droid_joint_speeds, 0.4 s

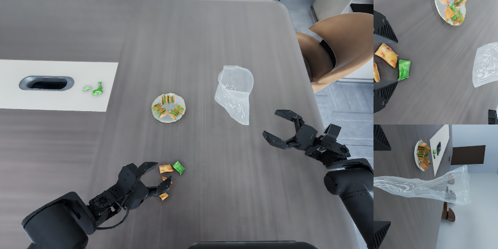R joints 9 -45 1 -89 -41 -9 52, 489 -268 95, 60 79 -16, 80 -60 0, 108. L joints 40 53 17 -157 47 55 -3, 295 141 77, 52 -50 -70, -70 -72 -1, 64. Camera 161 54 756, 43 -1 -90, -2 -100 0

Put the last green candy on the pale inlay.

[0.00, 0.00, 0.00, 0.00, 0.00, 0.00, 0.00, 0.00, 0.00, 0.01, -0.05, -0.03, -0.01, 0.01, 0.03, 0.40]
